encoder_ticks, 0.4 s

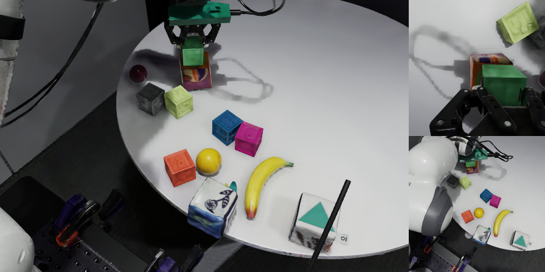R joints 6 40 8 -93 -5 132 -26, 671 158 114, -2 2 -100, -66 75 3, 45. Camera 17 -341 754, 53 37 -77, 58 -82 0
2119,2498,2138,993,1990,3545,1756,45

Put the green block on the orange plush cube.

2123,2519,2137,1017,1972,3549,1751,85
